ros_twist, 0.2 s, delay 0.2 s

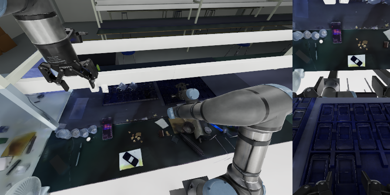R 694 -381 50, 66 2 -75, 2 -100 0, 57. L 377 190 518, -1 0 -100, -1 -100 0, 88. Camera 54 0 786, 67 -11 -74, -16 -99 0

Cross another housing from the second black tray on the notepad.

right_twist: {linear: {x: 0.027, y: -0.001, z: -0.035}, angular: {x: 0.00, y: 0.00, z: 0.00}}
right_gripper: {position: 0.058}
left_twist: {linear: {x: 0.000, y: 0.000, z: 0.000}, angular: {x: 0.00, y: 0.00, z: 0.00}}
left_gripper: {position: 0.088}
